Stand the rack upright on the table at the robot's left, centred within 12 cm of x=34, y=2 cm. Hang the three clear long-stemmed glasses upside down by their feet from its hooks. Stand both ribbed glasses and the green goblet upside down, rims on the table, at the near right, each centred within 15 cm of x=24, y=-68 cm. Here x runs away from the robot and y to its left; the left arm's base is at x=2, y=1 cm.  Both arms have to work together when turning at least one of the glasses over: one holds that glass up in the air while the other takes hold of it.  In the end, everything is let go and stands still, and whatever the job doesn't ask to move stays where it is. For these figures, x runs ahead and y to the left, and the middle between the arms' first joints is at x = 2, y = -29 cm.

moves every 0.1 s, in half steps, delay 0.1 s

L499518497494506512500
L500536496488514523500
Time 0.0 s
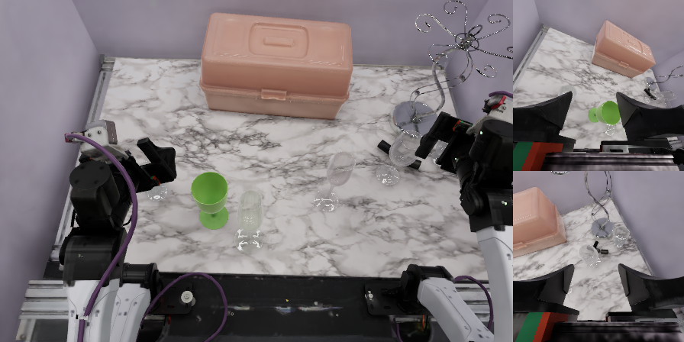C560 R603667361524543587594512468091 L448665353511522597591460499092

L492564498479520536500
L483586503472526546500
L468610506466528552500
L461622505464532553500
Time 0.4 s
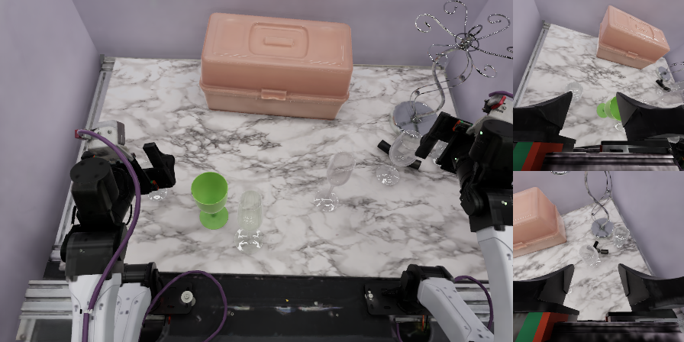C560 R603667361524543587594512468091 L446672353513532594596473496092

L457622505464532549500
L457616505466534543500
L462602503470532536500
L465590502474530529500
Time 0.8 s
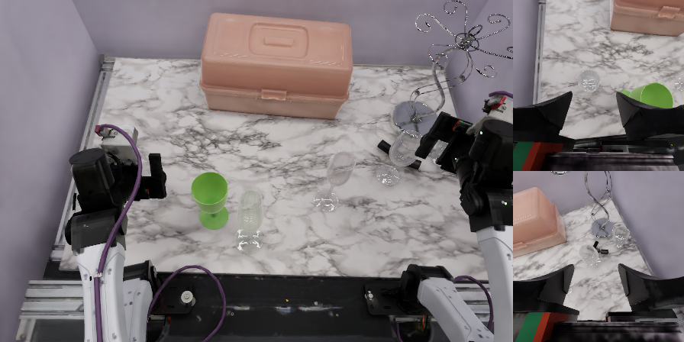C560 R603667361524543587594512468091 L438691354512554583599492490092

L478568500481524519500
L484552501485518512500
L493530501494514508500
L498512504500510504500
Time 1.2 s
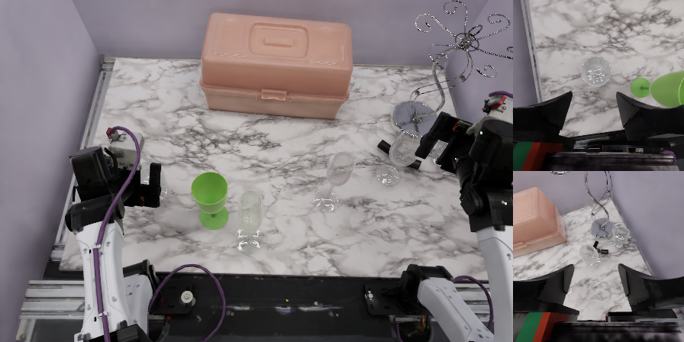C560 R603667361524543587594512468091 L434702354514566573598499483092

L500502504504508502500
L502498505504506500500
L502498505504506500500
L500498504504504500500
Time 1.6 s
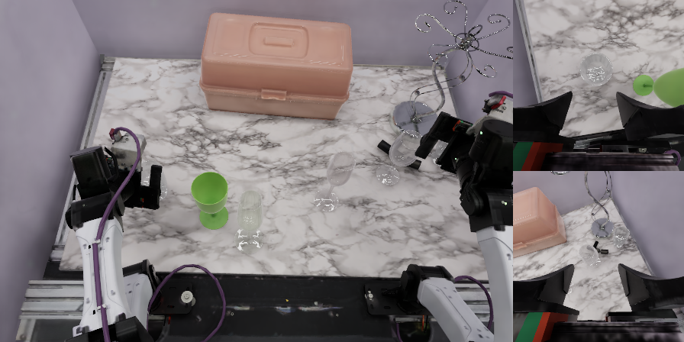C560 R603667361524543587594512468091 L434704353515568572598500480092

L500498504
hold
hold
hold
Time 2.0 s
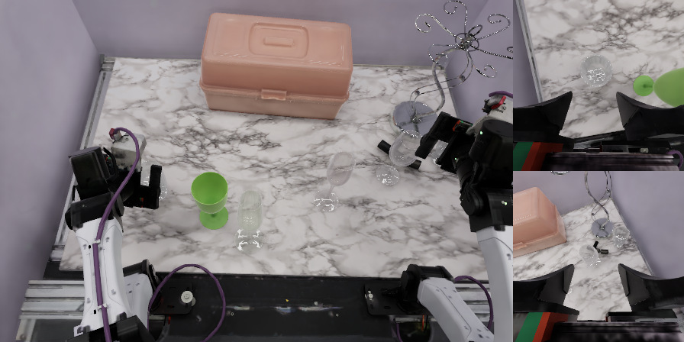C560 R603667361524543587594512468091 L434703354516567573598500479092

hold
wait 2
L498504526506498501500
L499508551514496503500
L505526561511496501500
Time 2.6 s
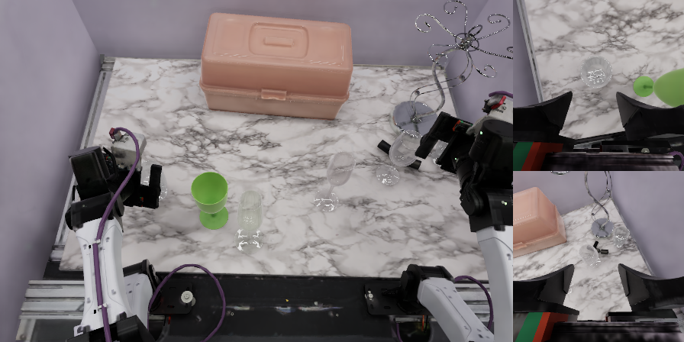C560 R603667361524543587594512468091 L434704355516565574598501479092

L510540559506498501500
L509536552502496501500
L506528546504494502500
L502516539505494503500
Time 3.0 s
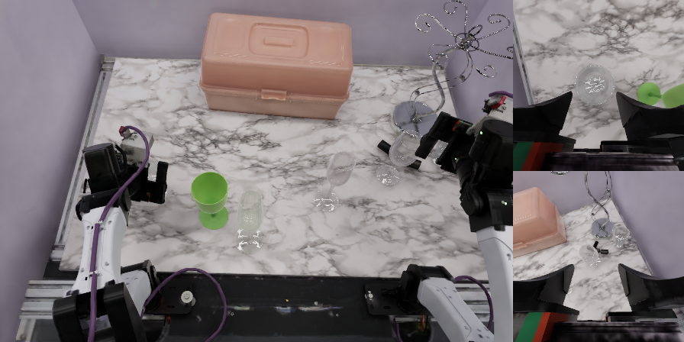C560 R603667361524543587594512468091 L436712362518567572597499477092

L502512535506494501500
L502514526502494501500
L503514520500496500500
L503508513
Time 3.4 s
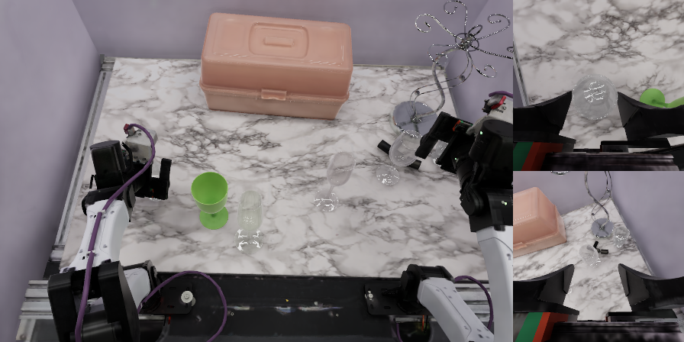C560 R603667361524543587594512468091 L437715366518566573597499477092

L500502509
L500498504
L500498504
hold
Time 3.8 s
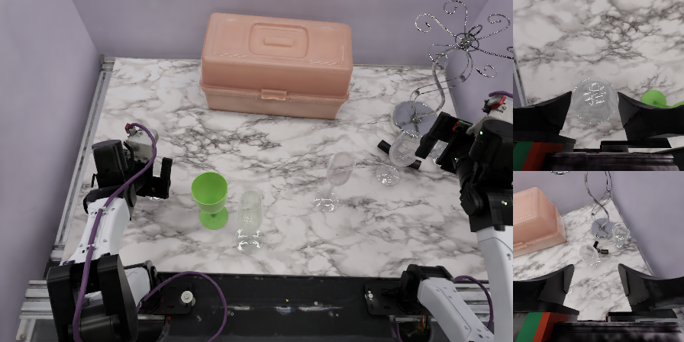C560 R603667361524543587594512468091 L437716366518566573597499477092

hold
L501500503499496502460
L501500503499496502460
L499500502499498502460
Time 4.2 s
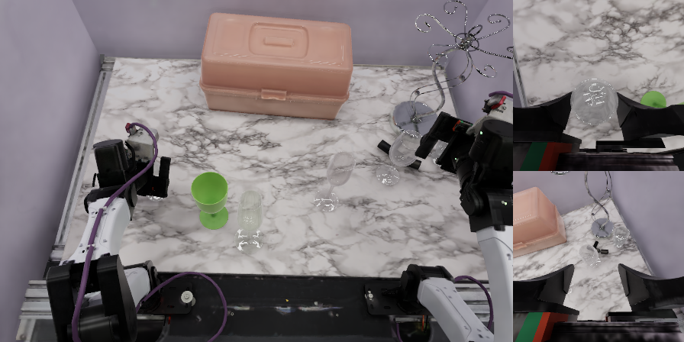C560 R603667361524543587594512468091 L437716367517566573597500478075

L498500499500498500460
L498500499500500500460
L498500499500500500460
hold
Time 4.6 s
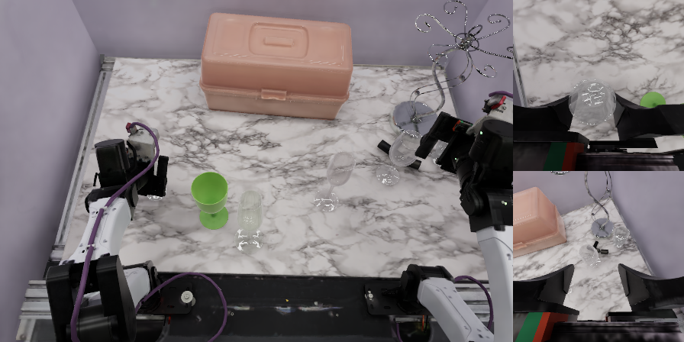C560 R603667361524543587594512468091 L437716367516566573598500478068

hold
R470498501503484508500 L504490484490500497490
R441494501506470514500 L507482470481502497490
R403486493512450524500 L521442481488504489490
R373484484516434531500 L533404501497506483490
R354474473522422536500 L562378532507512468490
R347466469524416537500 L594368553513518453490
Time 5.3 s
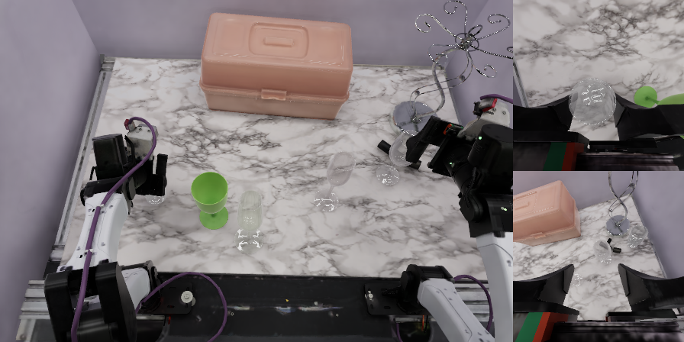C560 R592666360503541591597521487091 L438711365518570569598495479068

R346460466526412538500 L622382556509522439490
R346458464526410536500 L637400552502524431490
R353460463525410535500 L644410544495522426490
R360456457525410535500 L644404544495520423490
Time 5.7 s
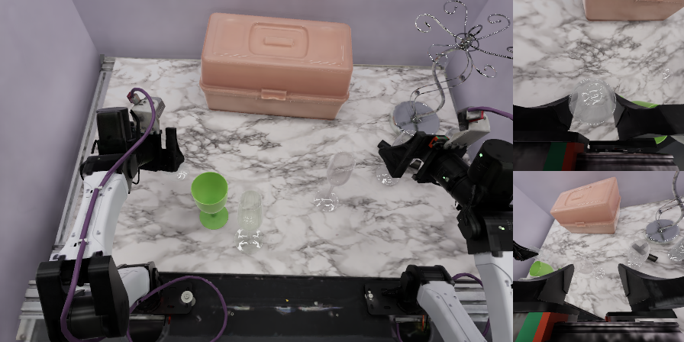C560 R573663355463529588589536526091 L453697373539562568592473471068

R380456463520418531500 L644394543496516419490
R396462467518426527500 L645384538495514417490
R420478477511442519500 L643380528493514413490
R438492484503454515500 L639378518488514413490
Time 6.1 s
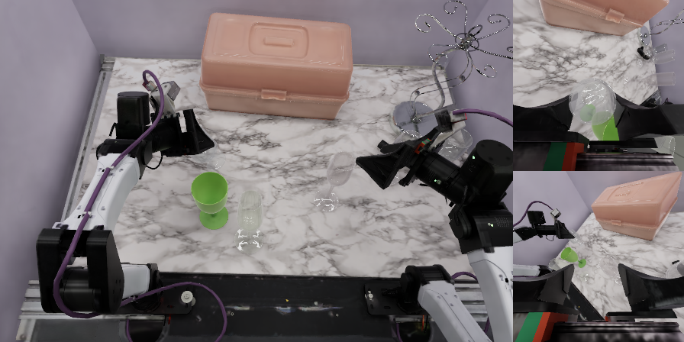C560 R558659351431515571569544558091 L472691378561551560577442471068

R461494489502470510500 L634376506484514413490
R475492492502480505500 L630376492481516414490
R484494492503488504500 L625378479476518416490
R488494492504490502500 L620388467472522418490
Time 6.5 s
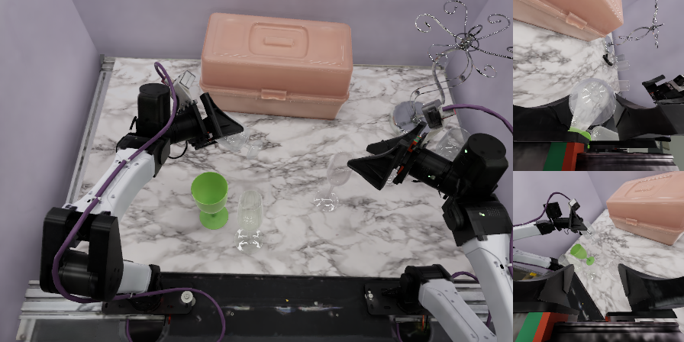C560 R553659351422512562559547566091 L491680379578532554549416478068

R490496493502492501500 L615398460465526424490
R490496493502492501500 L614400457463528427490
R491498495 L613404459466530435490
R495498497 L614408462468530441490
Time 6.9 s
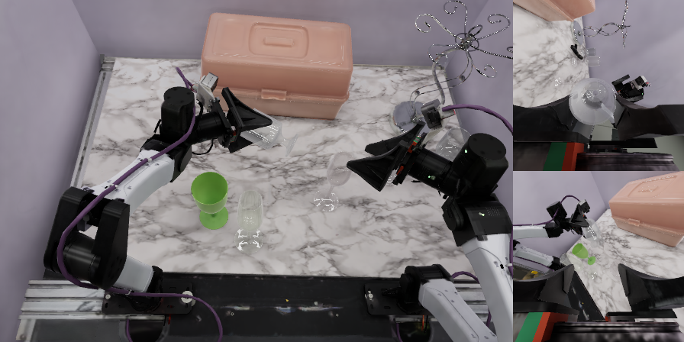C560 R552659350421511560557546568091 L509672374590514542518402494068

L605418466473528448490
L597420473479524453490
L577422481490518463490
L563426487498512470490
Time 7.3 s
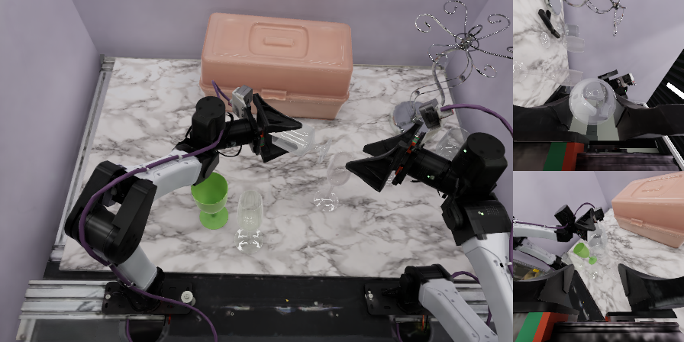C560 R551659350419511558556546569091 L526671369596503527500401514068

L537432494505506478490
L517440502509502482490
L506446505512498486490
L503448508514498487490
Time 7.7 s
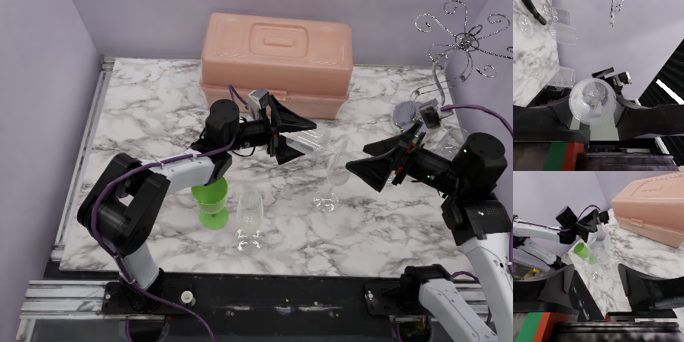C560 R551659350419511558556546569091 L532668366598499522494402519068

L503450508513498489490
L503452508513498489490
L502456505512498490490
L501470503508498493490
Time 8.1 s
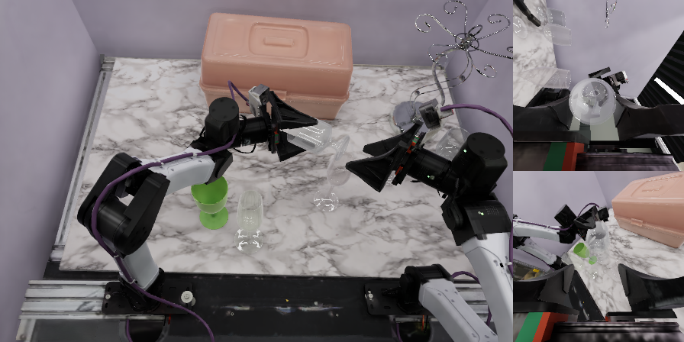C560 R551659350419511558556546569091 L532664367597495523491402516068

L499488502
hold
hold
hold
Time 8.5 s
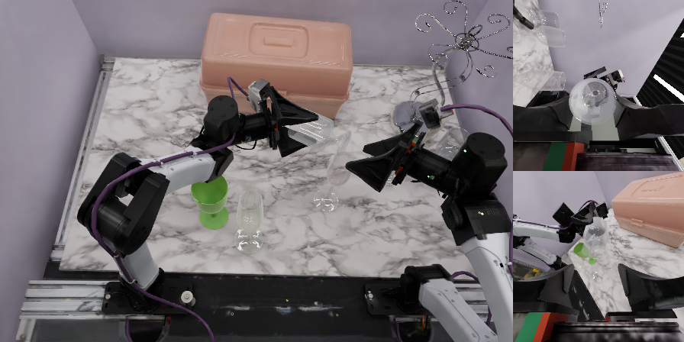C560 R551659350419511558556546569091 L532662368597492523488402514068

hold
R490494524504508502500
R481488546508516502500
R457488557508514502500
R442490560505510503500
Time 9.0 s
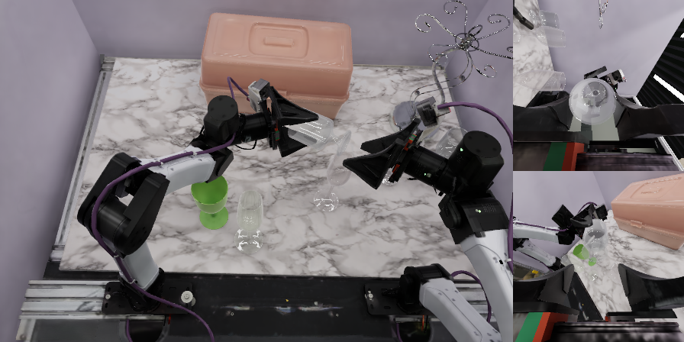C560 R549659352420510559556546568091 L532662368597492523488402514068

R440492555505508503500
R444486552507508504500
R455476544510508503500
R461468541512506504500
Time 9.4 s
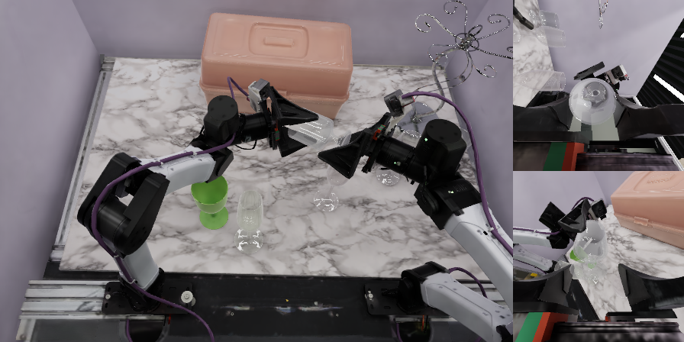C560 R539665359420516558557549566091 L532662368597492523488402514068

R469456534515506506500
R474458529515504506500
R477466522511502505500
R480466517511502505500
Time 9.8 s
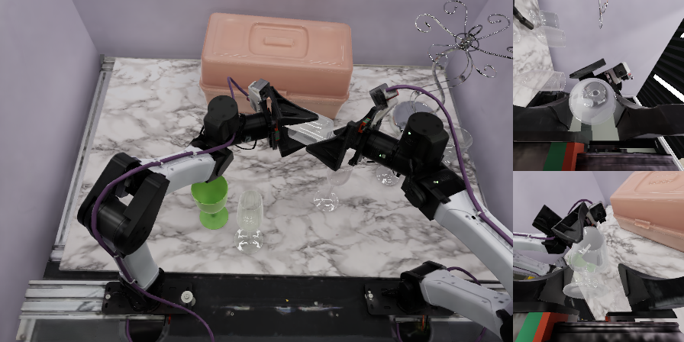C560 R534665363420516558558549565091 L532662368597492523488402514068

R485464512511502505500
R489464508511502505500
R495462506511502505500
R495464506511502505500
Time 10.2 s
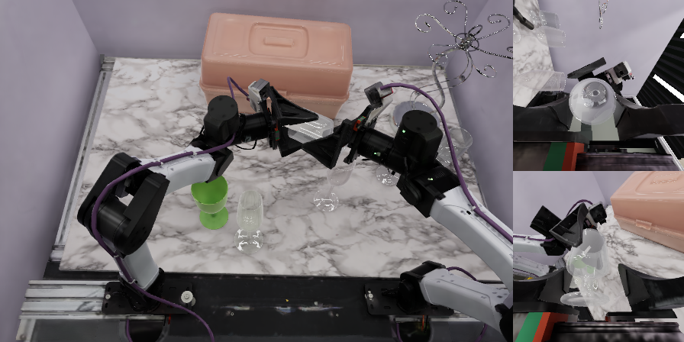C560 R532666364420516558557549565091 L532662368597492523488402514068

R495464504510502503500
R495466504510502503500
R496468503509500505460
R499482502505500503460
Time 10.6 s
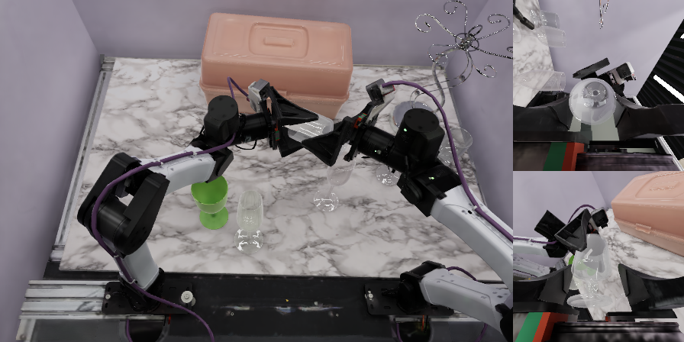C560 R532663365420513559557548566086 L532662368597492523489402514068

R500494500502500501460
R504498502503502499460 L500498496
R502498501502502501460 L500498496
R502498501502502501460 L500498496
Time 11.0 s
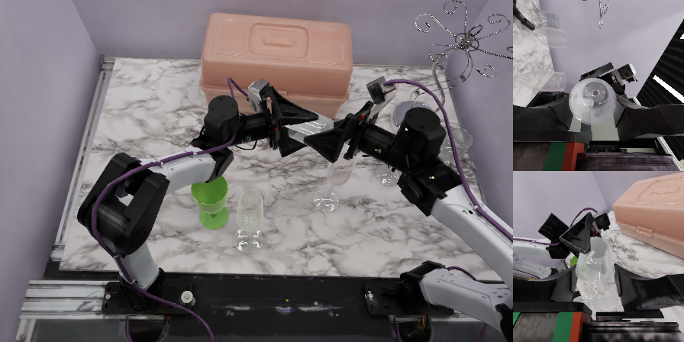C560 R531661365420512559556548567068 L532662368597492524489402514068

L499498497
hold
hold
hold
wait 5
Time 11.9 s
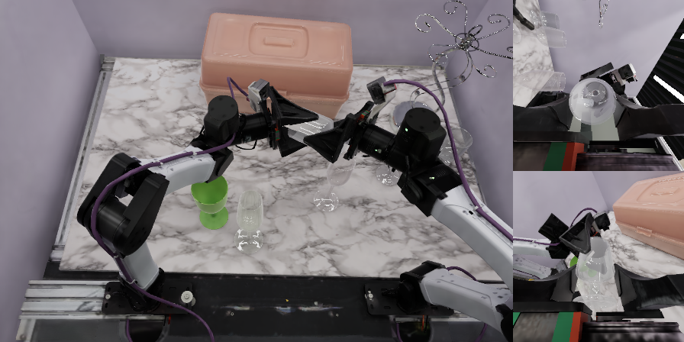C560 R531661364420512559557548567068 L532662368597492524489402514068

R503502504
hold
hold
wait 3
L501500498500500500524
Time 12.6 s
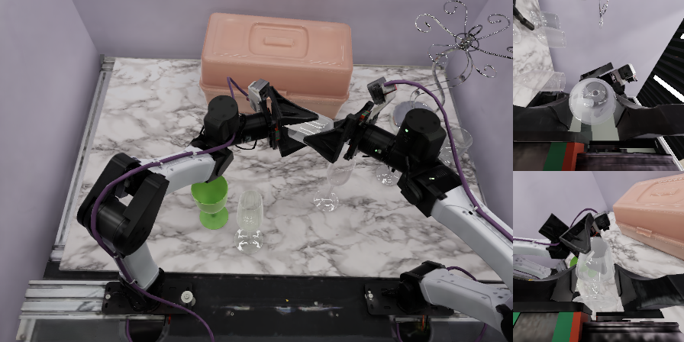C560 R531661364420511559556548567068 L532662368597492524489402514068

L501500498500500500524
L500500500500500500523
R496502494 L500504500
R496504491496494498490 L501512503
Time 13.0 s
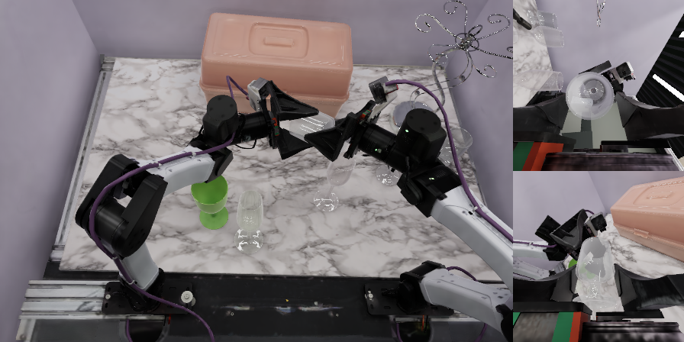C560 R532661366422510561558547566068 L532660367597491523488402513091

R496504491496494498490 L503512504
R496504494496494498490 L503512504
R495504493496494498490 L503512504
R495502493498494499490 L503512504
R497502496 L483512498499502502500
L464512491499504502500
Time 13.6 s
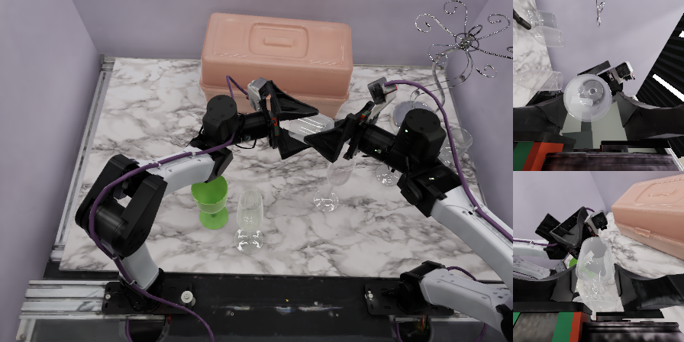C560 R532661365421511560557548567068 L532660367597491523487402513091

L436516481
L410514474499504502500
L403504479503500499500
R501496503 L412494484504496497500
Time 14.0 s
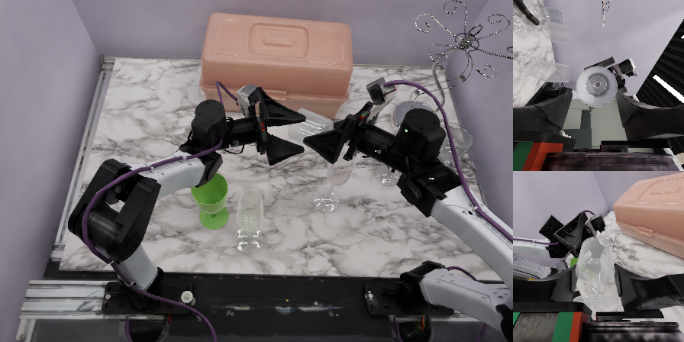C560 R531662364420512559556548567068 L524664365597493522490402515091

R522506500492504494490 L444496487
R541518499484508487490 L469502491
R581510499478518482490 L488502494
R610494496479526480490 L493504496
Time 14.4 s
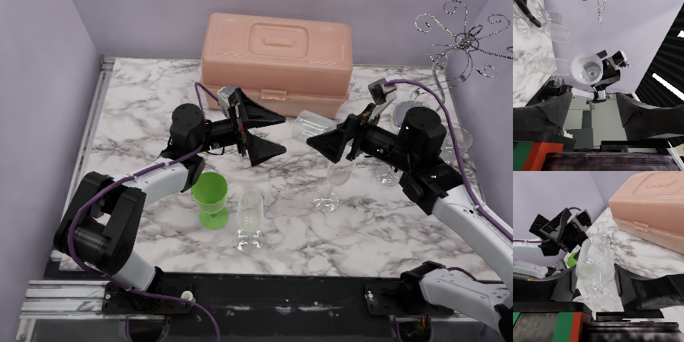C560 R535665366422518560560549563068 L516663364597492524488402513091

R633480487480532478490 L492506498
R643482479481536477490 L491506500
R640510464474536471490 L493504501
R635538452465534467490 L495502502
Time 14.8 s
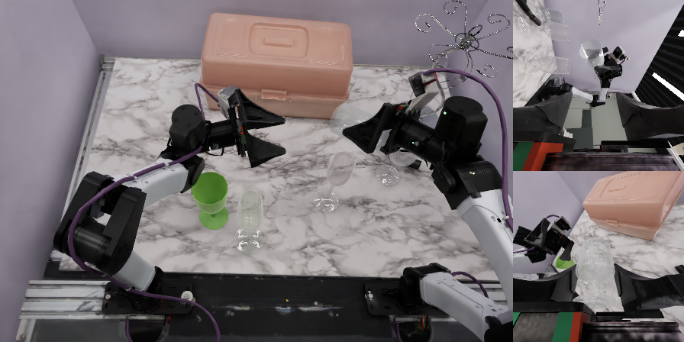C560 R556661368439529573576547545068 L515663364597492523488402514091

R621564436457528460490
R613576428455524457490
R604586421452518453490
R597592415450512449490
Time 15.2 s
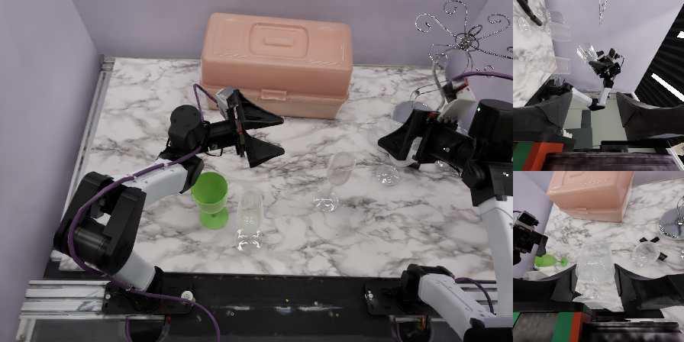C560 R576667362459551576589538523068 L515663364597492524488402514091

R593592420447508450490
R592592426444504451490
R600594437440504456490
R604592441439504457490
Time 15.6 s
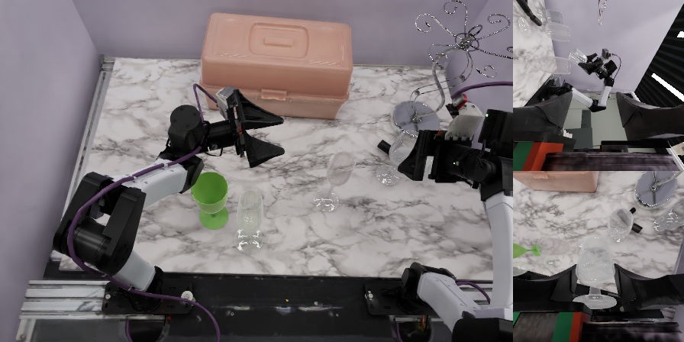C560 R590678353477573564597521510068 L515663364597492524488402514091

R611592447438506464490
R613590450439508466490
R616588449442510473490
R614588448442510477490
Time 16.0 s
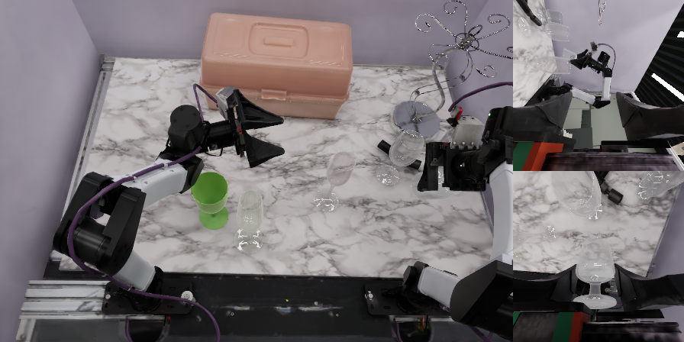C560 R607693349493591540600508500068 L515663364597492524488402514091

R601590448447512484490
R586590450452510489490
R561584459465508493490
R539584464472506497490
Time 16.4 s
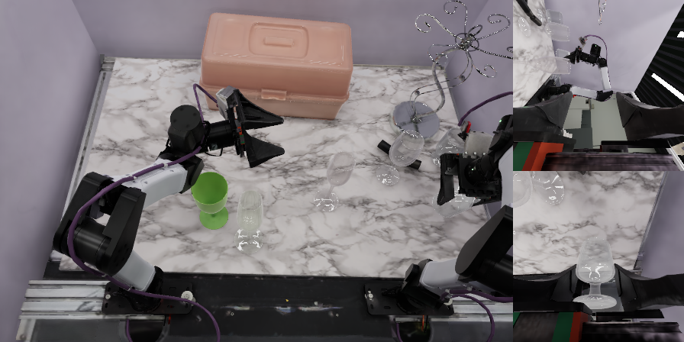C560 R623705345502598520600500491068 L515663364597492524488402514091

R514580464479502501490
R499574466482500500490
R492562467486500502490
R490554468486500502490
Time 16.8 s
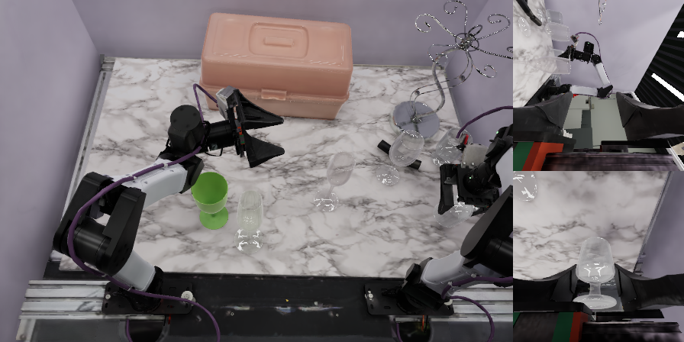C560 R626716344502599514599499490068 L515663364597492524488402514091

R488546467485500503490
R485540463482500504490
R485530463482500504490
R485522463482500504490
